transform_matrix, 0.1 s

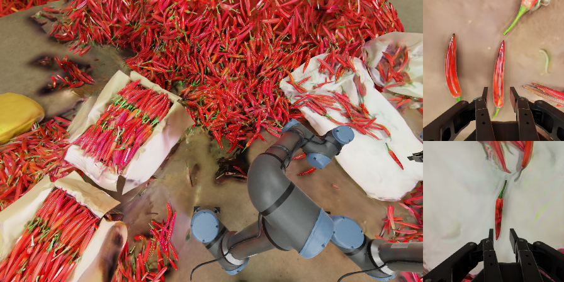R 341 -737 125, 5 3 -100, 48 -88 0, 29. L 363 -257 45, 0 0 -100, 90 44 0, 38. Camera 90 238 1050, 31 3 -95, 4 -100 -2
right matrix: 0.875 0.482 0.049 0.341 0.481 -0.876 0.028 -0.737 0.057 -0.001 -0.998 0.125; gripper: 0.029
left matrix: -0.443 0.897 0.002 0.363 0.897 0.443 0.000 -0.257 -0.001 0.001 -1.000 0.045; gripper: 0.038

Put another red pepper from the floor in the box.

right matrix: 0.876 0.480 0.050 0.341 0.480 -0.877 0.027 -0.737 0.057 0.000 -0.998 0.125
left matrix: -0.441 0.897 0.000 0.362 0.897 0.441 -0.001 -0.257 -0.001 -0.001 -1.000 0.043
